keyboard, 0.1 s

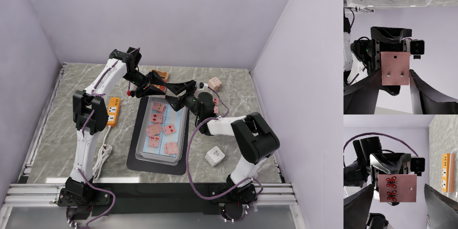R 34 717 579, -65 1 76, 1 100 -1, 77. L 7 715 580, 78 60 -17, 21 0 98, 43. Camera 933, 6 84 54, 100 -7 0

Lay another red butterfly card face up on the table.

R> x3 L> x5
